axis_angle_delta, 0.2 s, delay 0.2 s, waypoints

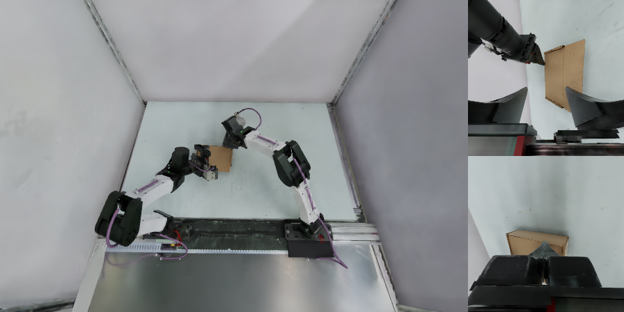R 418 62 68, 54 31 -79, -9 -90 -42, 0. L 317 139 122, 56 -69 -46, -58 6 -81, 88. Camera -179 2 985, 50 2 -87, 1 -100 -1

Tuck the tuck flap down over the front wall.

right position: -0.3 -0.1 -0.5; rotation: -0.20 0.90 0.38 1.1
left position: 0.2 -0.3 -2.2; rotation: -0.56 -0.79 0.22 1.0; gripper: 8.8
